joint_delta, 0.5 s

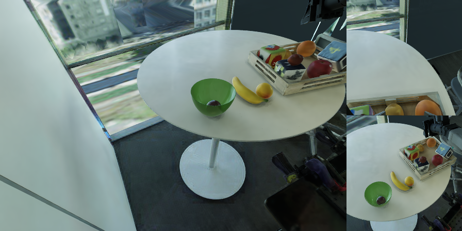R joints -23 131 126 -24 -1 -3, 585 -246 183, 82 -33 -47, -36 -93 4, 59. Camera 146 542 457, 66 -24 -72, -43 -90 -9

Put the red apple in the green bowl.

R545439424443685718515
